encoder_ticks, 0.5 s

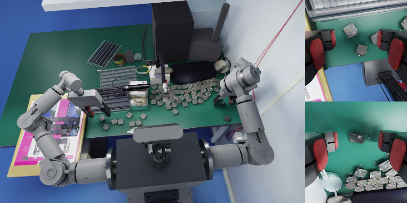R joints 15 95 34 64 -113 -64 -51, 488 -556 30, 14 1 -99, 1 100 1, 106. L joints -6 54 -2 -80 -99 91 -38, 462 367 93, -1 -14 -99, -16 -98 14, 106. Camera -160 24 1284, 50 -3 -87, -10 -99 -2
2223,3125,2438,2775,760,1317,1465,106,1981,2659,2022,1138,917,3086,1612,106

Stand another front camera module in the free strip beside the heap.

2267,3136,2420,2778,734,1277,1483,106,1984,2660,2024,1143,916,3086,1614,106
